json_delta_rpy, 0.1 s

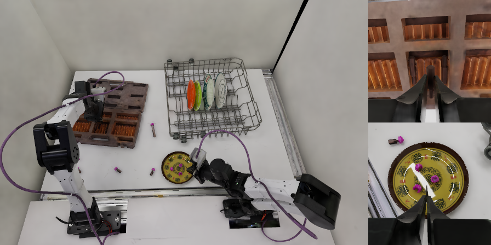R 165 -81 64, 54 74 -40, 81 -59 0, 2. L 443 314 68, 39 -9 -91, -20 -98 1, 11. Camera -166 -9 984, 52 -7 -85, -10 -99 2

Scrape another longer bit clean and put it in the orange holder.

{"right": {"position": {"x": 0.1, "y": 0.1, "z": 0.4}, "grip": 0.00}, "left": {"position": {"x": 0.7, "y": 1.3, "z": -3.6}, "rotation": {"roll": -0.1, "pitch": -0.4, "yaw": 0.0}, "grip": 0.00}}
